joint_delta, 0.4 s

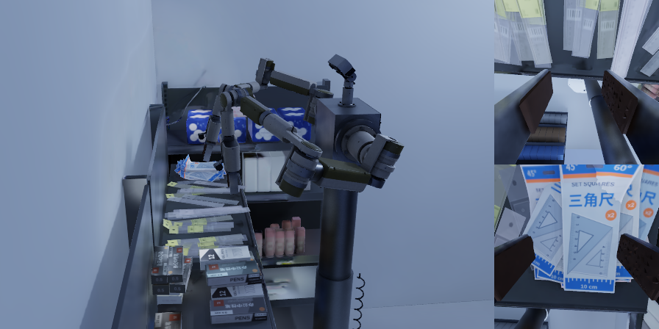R joints 13 46 -106 -91 -86 -118, 526 -288 85, 27 5 -96, 2 -100 -5, 83. L joints -23 58 -93 -115 101 -68, 450 243 153, -7 -3 -100, 8 -100 2, 50. Camera 566 1774 793, -10 -93 -34, -99 11 0

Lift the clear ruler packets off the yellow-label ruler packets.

R467709704514474534501 L503501498501498501499
